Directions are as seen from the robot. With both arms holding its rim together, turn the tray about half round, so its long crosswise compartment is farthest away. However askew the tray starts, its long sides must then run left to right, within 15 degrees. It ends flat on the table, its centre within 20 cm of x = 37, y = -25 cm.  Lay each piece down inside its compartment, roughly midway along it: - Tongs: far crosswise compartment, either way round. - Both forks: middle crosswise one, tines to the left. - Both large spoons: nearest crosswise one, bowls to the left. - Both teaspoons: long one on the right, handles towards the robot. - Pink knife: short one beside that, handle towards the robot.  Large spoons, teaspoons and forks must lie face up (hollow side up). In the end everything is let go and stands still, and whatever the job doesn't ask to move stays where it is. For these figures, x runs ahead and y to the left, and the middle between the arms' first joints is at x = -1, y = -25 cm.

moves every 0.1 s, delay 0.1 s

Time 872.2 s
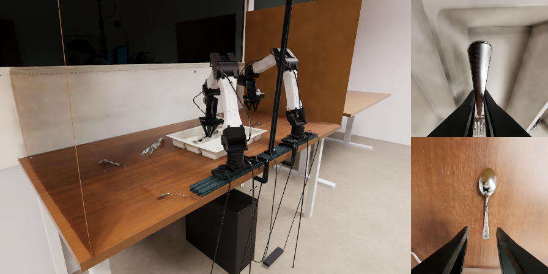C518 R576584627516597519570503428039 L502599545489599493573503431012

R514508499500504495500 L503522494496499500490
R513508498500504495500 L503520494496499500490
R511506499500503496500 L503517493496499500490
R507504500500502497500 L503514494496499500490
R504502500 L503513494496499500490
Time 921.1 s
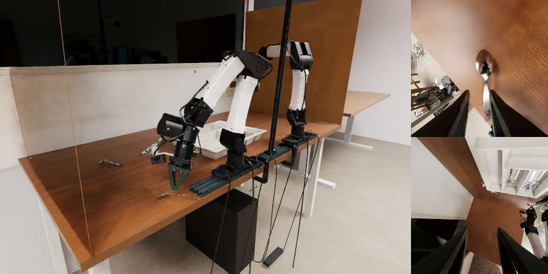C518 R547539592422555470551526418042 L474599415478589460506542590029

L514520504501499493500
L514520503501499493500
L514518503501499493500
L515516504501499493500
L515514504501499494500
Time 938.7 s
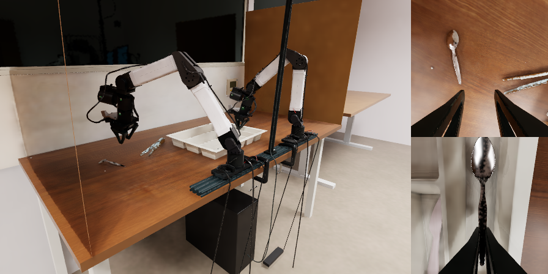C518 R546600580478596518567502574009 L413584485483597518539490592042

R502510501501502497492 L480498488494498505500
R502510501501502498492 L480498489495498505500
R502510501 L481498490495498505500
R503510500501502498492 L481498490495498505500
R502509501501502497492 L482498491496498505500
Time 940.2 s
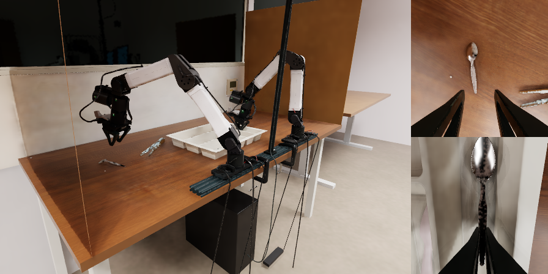C518 R546604580480596520569500573009 L405584481476597509537501593042

hold
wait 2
R500500500500499500514 L499508499
R500500500500499500514 L497516497500498499500
R500500500500499500511 L498525495500497498500
L501531494500497497500
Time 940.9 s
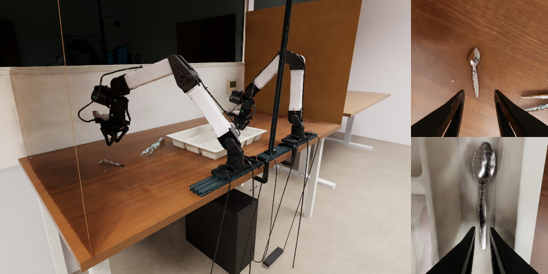C518 R546604580480596520569500573021 L403585480473596509536501593042

R500493500 L504533493499497496500
R499487501 L506534493499497495500
R496472502 L506541496499498495500
R489456505501500503500 L506546498499499496500
R482454509503500507500 L508540499499499495500
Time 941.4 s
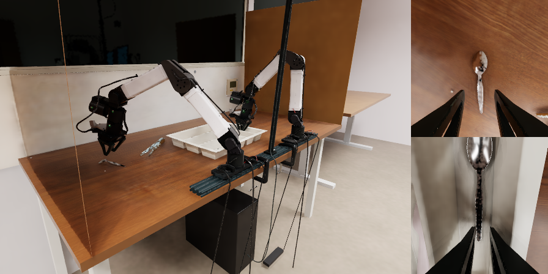C518 R550603578486598517569497573021 L399596479471595508533502594042

R484455507504500508500 L511530499499500494500
R493461502502500505500 L510519500500500496500
R496463500502500505500 L508514500
R492468503503500507500 L510513500500500496500
R492471503503500506500 L511513500500500496500
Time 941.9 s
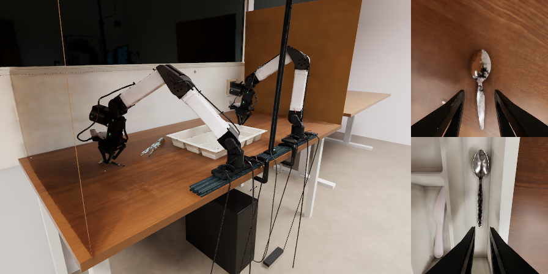C518 R549592579485597517568498573021 L399603479472596508532502595042

R494473502502500505500 L510513500500500496500
R493472502502500505500 L510512500500500496500
R492472502503500506500 L510513500500500496500
R492473502503500506500 L510512500500500496500
R494474502502501505500 L509512499500500497500
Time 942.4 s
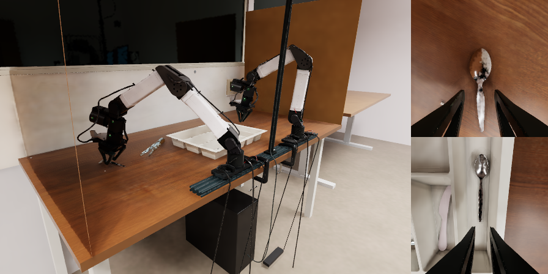C518 R549588578484597517568498574021 L399604479472596508532502595042

R494474503502501505500 L510511500500500497500
R493476503503501506500 L511512499499500496500
R493479504503501506500 L511511499499500496500
R493481504502501505500 L510510500500500496500
R494483504502501505500 L511510500500500496500
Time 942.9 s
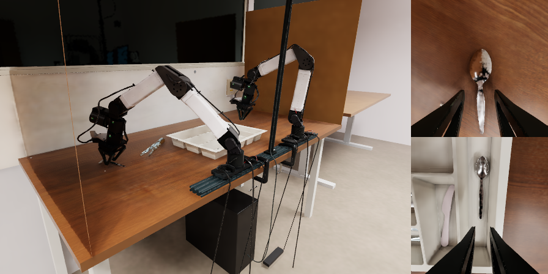C518 R550585577484597517567498574021 L399605479472596508532502595042

R493483504502501505500 L510510500500500496500
R493483504502501505500 L509509500500500496500
R495486503502501504500 L506505500
R497492502501501503500 L505504500
R500497501 L505504500
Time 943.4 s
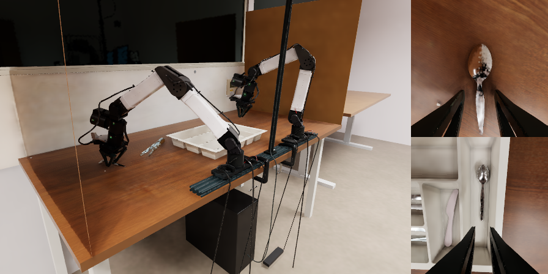C518 R548581578480596519568499574021 L400606478474596508532501595042

L505504500
L505504500
R500499501500501500540 L505504500500500498460
R500500500500500500540 L505504500500500498460
R500500501500500500520 L505504499499500498482
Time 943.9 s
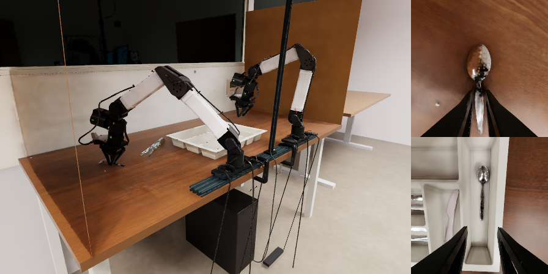C518 R548581578480596519568500573051 L400606479474596508532500595014

L504504499499500498490
L504504499499500499490
L504504499499500499490
L504504499
R499496496496499505500 L504489499
R499492492492498510500 L504473499
R499493491492498509500 L502473500
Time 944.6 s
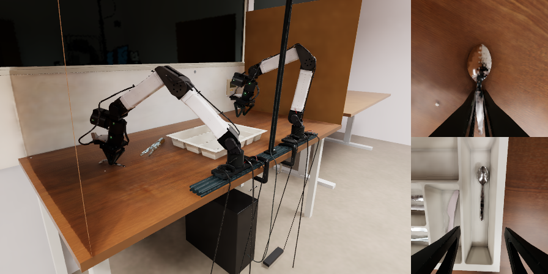C518 R548579578478596519569502573061 L401606479476597508532500595011

R500497488491497508500 L499460504502501503490
R501503486490496507500 L499446508504502505490
R502502485489496508500 L499433511506502506490
R503504486491496506500 L489436512506502510490
R502504486491495506500 L492434518510503512490
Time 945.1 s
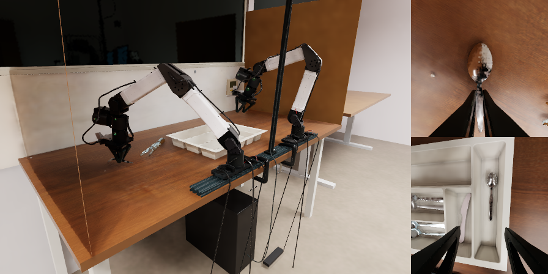C518 R547574577465593512567517572061 L409602477488599506532498595011

R502504486490495507500 L503437523513504509490
R502503485489495508500 L514438527515505506490
R502504486491495506500 L512449524514504506490
R502504485490495506500 L517456527515505505490
R502503485490495507500 L525462530516506502490
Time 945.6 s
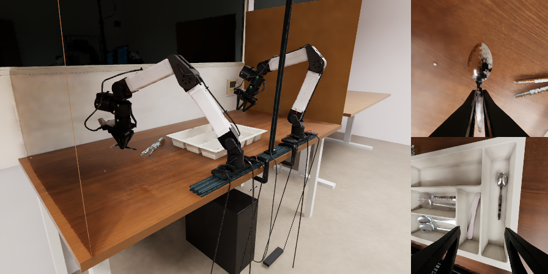C518 R546572574455589503564530571061 L414589481487598516534489593011

R502502484489495509500 L531460534518507501490
R501503485491495507500 L522461531515506503490
R501503485490495507500 L522460532516506504490
R501503485490495508500 L527462532517506503490
R501501484489495509500 L534463534519507501490
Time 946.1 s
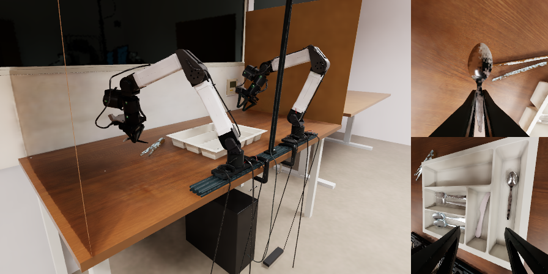C518 R546569572446584495559542569061 L426584488494595530536474589011

R501502485490495507500 L524464530517506503490
R501502484490495508500 L525464531517506503490
R501502484490495509500 L529465532518506502490
R502500483489494510500 L535463535519507501490
R501501485490495507500 L525465530517506502490
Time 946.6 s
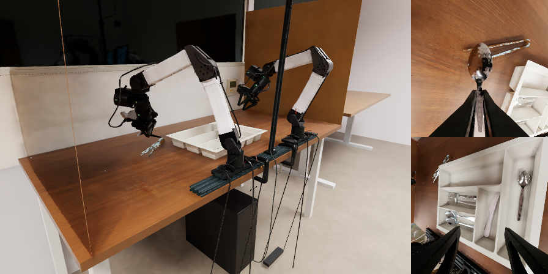C518 R546567569436576488552554566061 L439580495502590544538459583011

R501501485490495508500 L526465530518506502490
R501501484490495509500 L530466530518506501490
R501500483489495510500 L536464533520507500490
R501501485490495507500 L526465529518505502490
R501500485489495507500 L527465529518505502490
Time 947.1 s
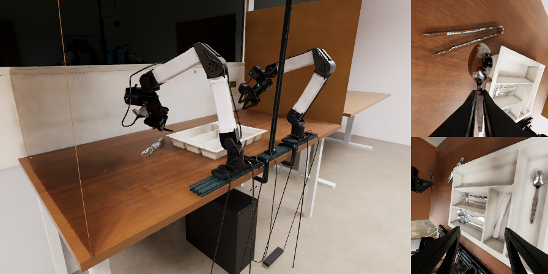C518 R545564567429567480543564563061 L451576503511582557539444573011

R502500485488495509500 L530466530519506501490
R502499484488495510500 L536464533520507500490
R502500484489496508500 L526466528518505502490
R502499484489496508500 L527466527519505502490
R502499484487496508500 L530466528520505501490
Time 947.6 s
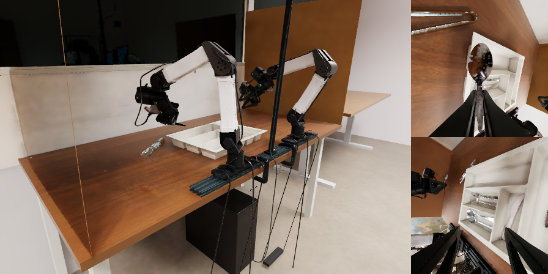C518 R545561564422557473534573559061 L463572511518572567539432563011

R502498484486496509500 L537464531521506499490
R502500485488496507500 L529466526518505499490
R503499485487496507500 L530466525518505498490
R503499485487496508500 L533466526520505498490
R503498484486496509500 L540465528521506497490
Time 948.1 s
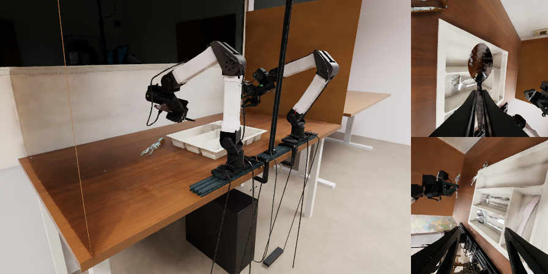C518 R544558562417546468524581554061 L475568519524560576538422550011

R504500485487496507500 L533466522518505497490
R504499484486496507500 L534466521517506495490
R504499484485496508500 L536467522518506495490
R504498483484495508500 L541466523519507494490
R505499482482495507500 L544465522519507492490
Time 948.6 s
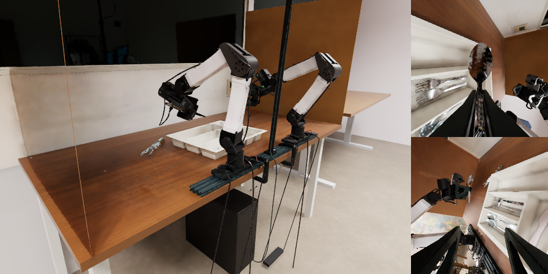C518 R543554559412530463510587548061 L487563527529545584538414533011

R506499482482495507500 L546466521517508490490
R507503484483495502500 L536472513511506489490
R507506485482495500500 L535474511510506489490
R505505487485495502500 L535473513512506491490
R506506486484495502500 L542472515513508491490
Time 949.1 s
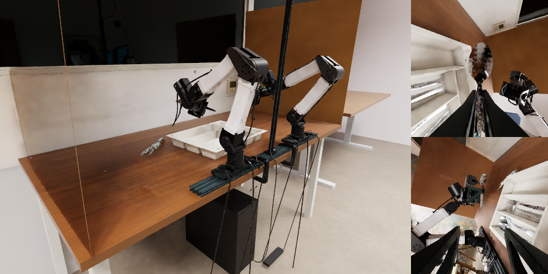C518 R543550556410514459495591541061 L499558536536527589535407515011

R507508485483495500500 L543474515512508489490
R506509486483495498500 L543476516511507488490
R505511488483495497500 L542478517510506488490
R502512488483495496500 L539483518508506487490
R501514487483495495500 L537483520508505487490
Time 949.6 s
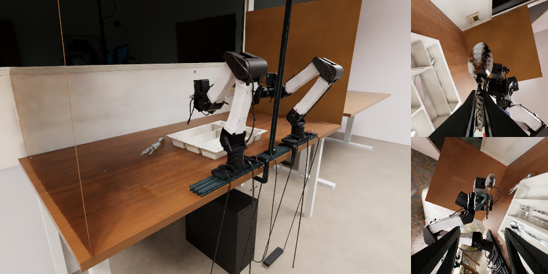C518 R543546555410500456482592536061 L516550543547505588529405490011

R501515488485496494500 L528485516506503489490
R490513484486497495500 L515488510503501493490
R480510479487497497500 L504489504502499496490
R482512485489499496500 L502487502504499500490
R481513491490502494500 L504487500505500501490
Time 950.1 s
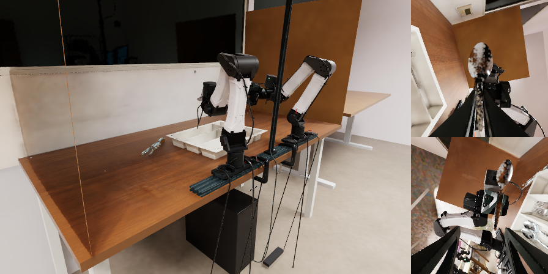C518 R540545547414492450477594525061 L524549548550497587517402487011

R481510493494503495500 L505487500505501502490
R481507493496503497500 L505488500505501502490
R482504496498503498500 L503489500504501502490
R484503497499503499500 L502490500504501502490
R489503499 L501491500503501502490
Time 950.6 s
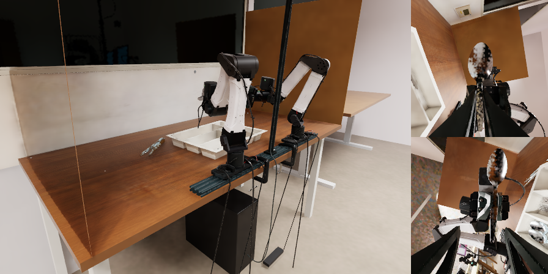C518 R533546543413493451481597518061 L525548548550496587517402486011

R490504499 L501491500503501502490
R490504498 L501492500503501502490
R490504496 L501493500
R490505496 L500494501
R490505496 L500495501
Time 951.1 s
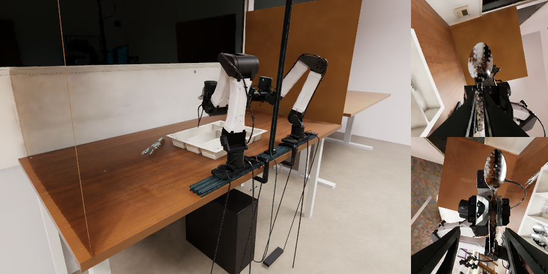C518 R530546542413492452482597517061 L525547548550495586518403484011

R492505497 L500497500
R494505499
R496505499
R497506499
R498506499
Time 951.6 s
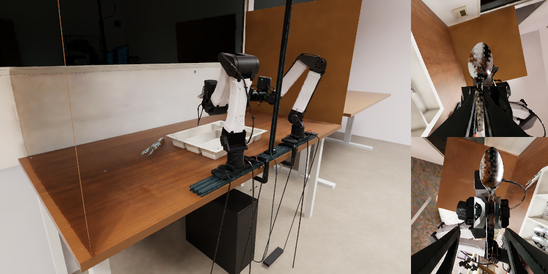C518 R528546542412492453482597518061 L525546548550494586518403483011

R498506499
R498505498
R499503499
hold
hold
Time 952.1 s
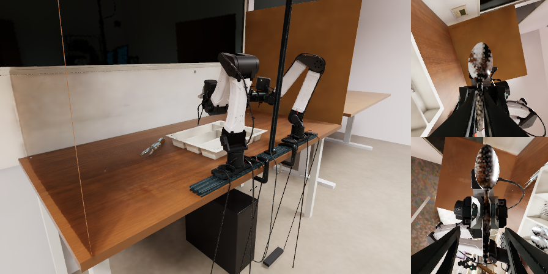C518 R528547542412493452483597518061 L525546548551494586519403483011

hold
R500500500500500500460
R500500500500500500460
R500500500500500500460
R500500500500500500477
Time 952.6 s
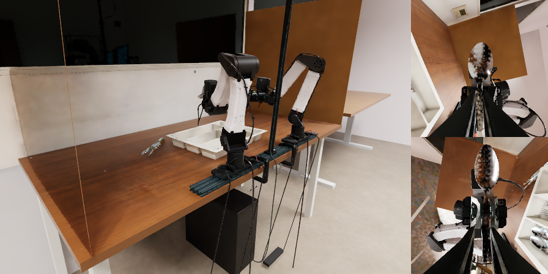C518 R528547542412494453483597518017 L525546548551494586519403482011

R501498499500500501491 L500503500
R501499499500500501491 L500503500
R501499499500500501491 L500503500
L500502500
L500503500
L500503500
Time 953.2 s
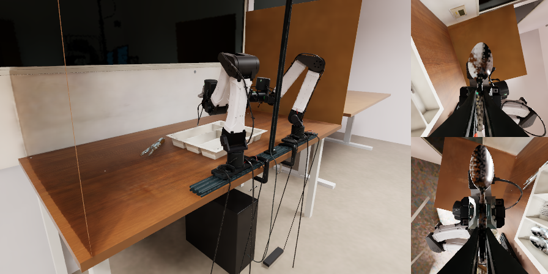C518 R528547542412494453483597519010 L525545548551494586519404482011

L500503500
L500503500
L500503500
L500503500
L500503500
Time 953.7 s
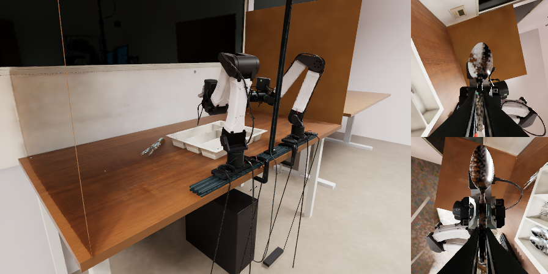C518 R528547542412493453482597519010 L525545548551493586519404481011

L500503500
L500503500
L500503500
L500503500
L500503500
L500503500
L500503500
L500503500
L500503500
L500503500
L500503500
L500503500
L500502500
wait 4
L500501500499499499540
L500501500499499499540
L500499500500500500535
R499502501 L500492501503500501510
R499502501 L500492501503500501500
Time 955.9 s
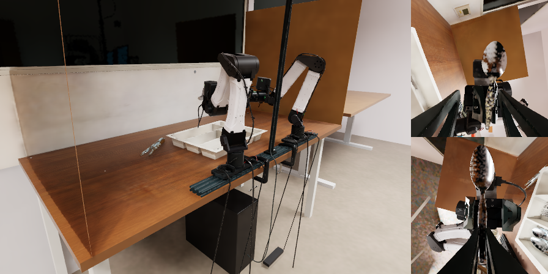C518 R528547542412492453482596519010 L525548548550496586517403485056

R499502501 L500492501503500501500
R499502501 L500492501503500501500
R499502501 L500494501
R499502501 L495495492
R499502501 L490497484
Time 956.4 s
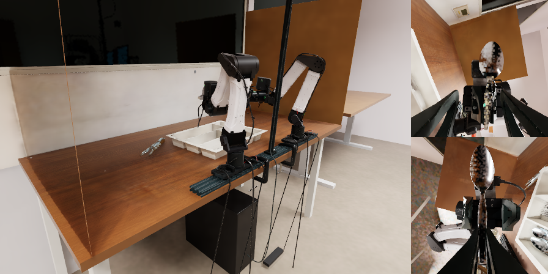C518 R528547542412492453482596519010 L525547548550495586518403484058

R506504505501500497491 L483501473500502503500
R513506510503500495491 L479506465498504505500
R518502512506500497491 L480510462496506506500
R516499509509500499491 L486512470496509508500
R511501505511499498491 L490511477497511511500
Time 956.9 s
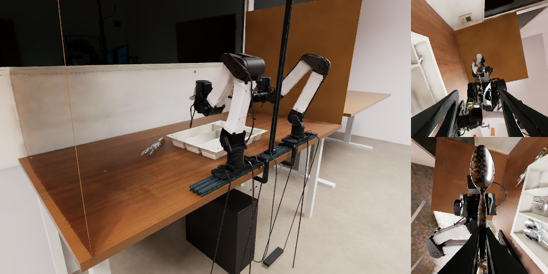C518 R531551545411501454492598517010 L514548540548499588519403488058

R508500505513499497491 L493505486500511513500
R505494507516500499491 L493493491506510517500
R503491509518500501491 L493489493508509518500
R503493511519500501491 L492490494509508518500
R503496513519501499491 L491490496511507519500
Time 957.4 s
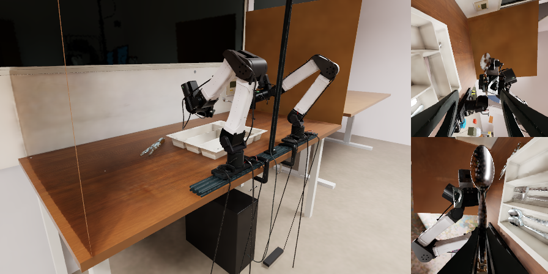C518 R535557546414520454509597524010 L510554535555513582520402501058

R503498515521501497491 L489492498510507518500
R502498517522501496491 L488496498508507516500
R501499519524502496491 L486496499509507517500
R501502520524502495491 L484495500511507519500
R501505521523502492491 L481497500510507519500
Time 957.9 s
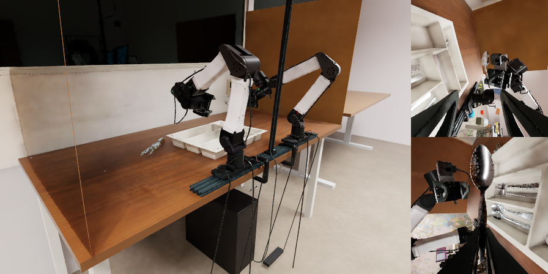C518 R539561549419541458525589539010 L507555534560522577529404504058

R501507521522502490491 L476501500508508521500
R501508521522502490491 L471505500506509524500
R502509521521502489491 L464510500505511528500
R503510519521501488491 L460513499502512530500
R503510520520501488491 L458517498500513530500
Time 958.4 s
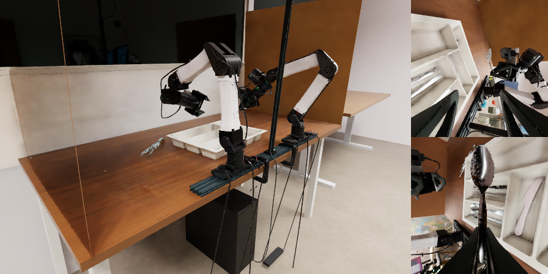C518 R542566554428563470542573554010 L498557534564535569545411504058

R503510520520501488491 L458519496497514529500
R504510520519502487491 L458521494494514527500
R504510519519502486491 L458521493492513525500
R504510520519502486491 L459521492491512524500
R505510521519503486491 L459521492490512522500
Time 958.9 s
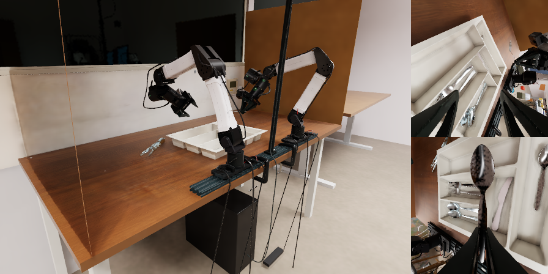C518 R545572559443581484555552566010 L482564534558561554572431501058

R506510521518503485491 L459521491489512521500
R506509522518503485491 L458522490488511521500
R505509522518503485491 L459522489488511521500
R505509521519503485491 L459521489487511520500
R506514521519503485491 L460520489486511519500
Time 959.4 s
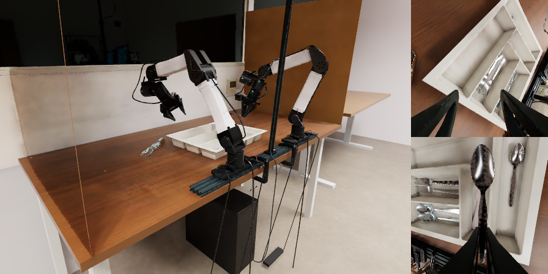C518 R549578563463593500564526572010 L466571533543582537589455497058

R506518522518503485491 L460521489486511519500
R505527519515504489491 L463520489487511518500
R503534516511504493491 L466518490488511517500
R506535510508503494491 L473515492490509513500
R510538505504503494491 L474515494490509513500
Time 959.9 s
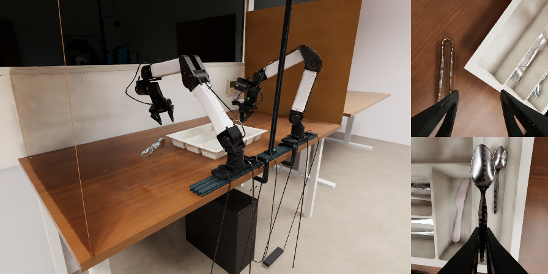C518 R549588569475596516567505574010 L451577530524595518597477491058

R507533504503502496491 L475514495491509512500
R507530502502502497491 L476513497491508512500
R507523502502502497491 L483511497493507508500
R507517502502502497491 L485510498494506507500
R506513502502502497491 L486509499495506507500
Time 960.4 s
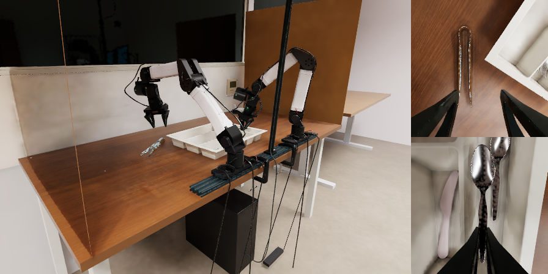C518 R550599570478596518567502574010 L442581529511599506598490485058

R506512502502502498491 L486509499496505506500
R506512501501502498491 L488508499496505505500
R506511501 L489508500497504504500
R506511501501501498491 L490508500497504504500
R506511501 L490507500497504504500
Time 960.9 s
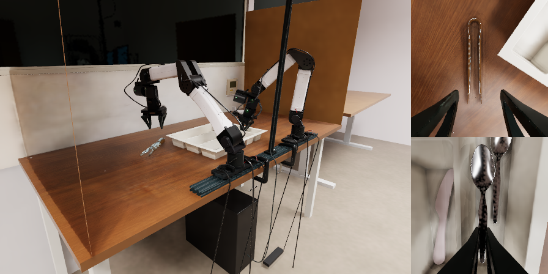C518 R550601570478596518568502574010 L438583528503600501598497481058

R506510501501501498491 L492507501497504503500
R506508501501501497491 L495506501498503502500
R506507501501501498491 L497505502
R505505501 L499504501
R505505501 L500504501
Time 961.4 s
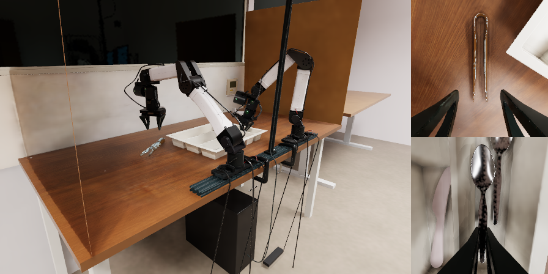C518 R550603570478596518568502574010 L435583528499600499598501478058

R505505501 L500505501
R505504502 L500504501
R503503502 L500503501
R502501501
hold
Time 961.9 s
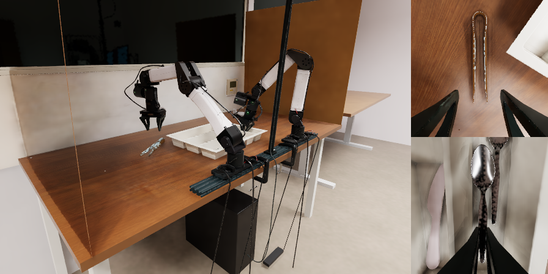C518 R551604570479596519568500573010 L435585528499600498597500477058

hold
hold
hold
hold
R499500500500501500514 L500508500
R499500500500500500513 L500516500
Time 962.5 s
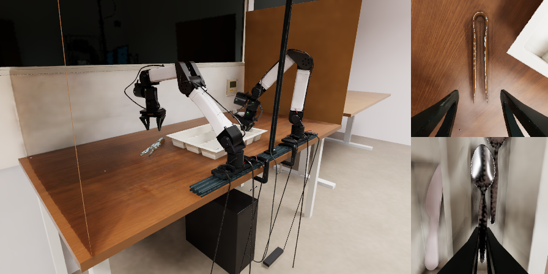C518 R552604570480596519568500573011 L435584529498600499597501477058

R499500500500500500510 L503524497
L508529493497500496500
R499493500 L508529492497500497500
R498487500 L507529493498500497500
R495472502 L508536492498500497500
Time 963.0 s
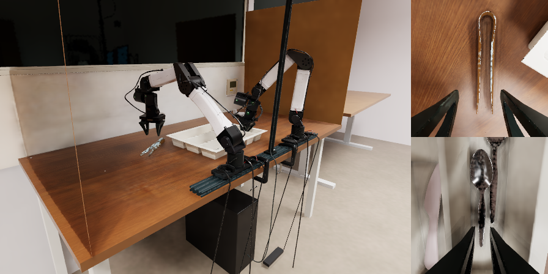C518 R553604570482596519569499573022 L434592530496600500597504477058

R486455505501500504500 L507542492498500497500
R481456506502500507500 L509535491497500496500
R487455510503502507500 L509526491496500495500
R498456511502505504500 L507518492497499496500
R501451514502507505500 L506514493498499498500
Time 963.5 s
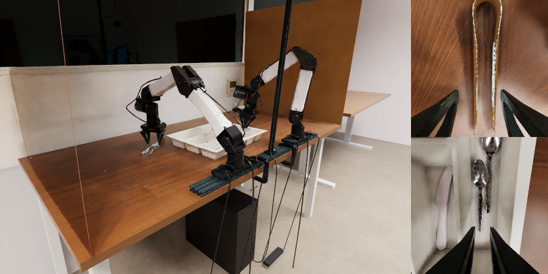C518 R554594570485597518569497573022 L434603530497600500597503476058

R505457525503512507500 L506513493
R513466532503516506500 L508514492498499497500
R517475531502516504500 L507512492498499497500
R518477532502516504500 L507511492498499497500
R518477532502516505500 L507510492498499497500
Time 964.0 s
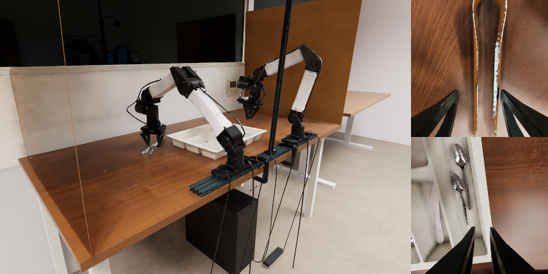C518 R560584578488597521580497559022 L434605530496600501597504476058

R517478530503515505500 L507509492498499497500
R509481520503510505500 L507509492497499497500
R507483517502508504500 L507509492498499497500
R507483517502508503500 L505506494498499498500
R507483518502508504500 L503504495
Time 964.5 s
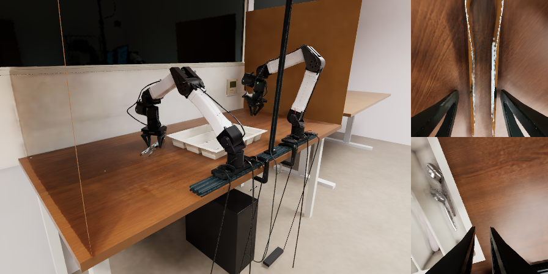C518 R568581587491597523589497545022 L435606529498600500597502476058

R505484516503507504500 L503504495
R505485513502506503500 L503504495
R503485512502505503500 L503504495
R502485512502505503500 L503504495
R502486511502504503500 L503504495
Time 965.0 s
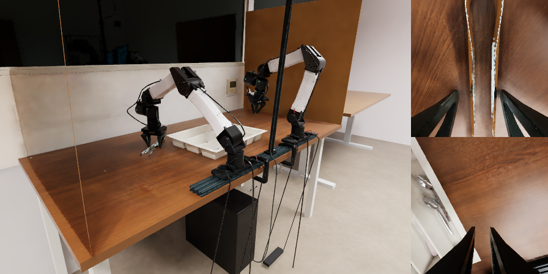C518 R571579591493597524593498537022 L435606529498600500597502476058

R503487511502504503500 L503504495
R502488510502504503500 L503504495
R500488507502502503500 L503504495
R498488506502501503500 L503504495
R497488505502501503500 L503504495
